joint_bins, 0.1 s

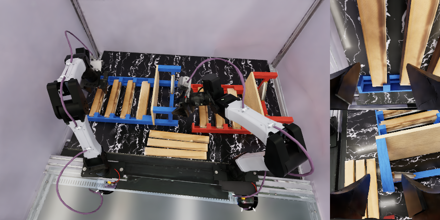R joints 31 76 50 -6 -46 -19, 246 -27 186, 14 92 -37, 98 -18 -9, 57. L joints 13 115 96 -57 6 16, 397 390 89, 25 -5 -97, -7 -100 3, 82. Camera -193 -1 899, 51 3 -86, 3 -100 -1

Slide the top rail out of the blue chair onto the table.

128 129 128 128 126 125 167 128 131 130 127 127 128 242
